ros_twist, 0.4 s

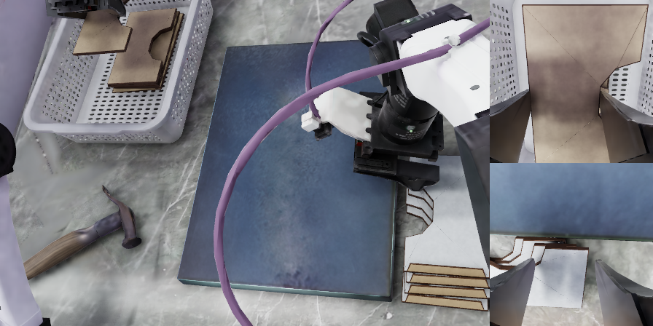R 322 -163 44, -2 30 -95, 100 0 -2, 61. L 569 328 141, 56 -3 -83, -3 -100 1, 67. Camera -19 -189 717, 43 33 -84, 13 -95 -30

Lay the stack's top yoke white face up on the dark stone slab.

right_twist: {linear: {x: 0.004, y: 0.001, z: -0.017}, angular: {x: 0.01, y: 0.01, z: -0.02}}
right_gripper: {position: 0.062}
left_twist: {linear: {x: 0.011, y: 0.000, z: -0.117}, angular: {x: 0.00, y: 0.01, z: 0.02}}
left_gripper: {position: 0.026}
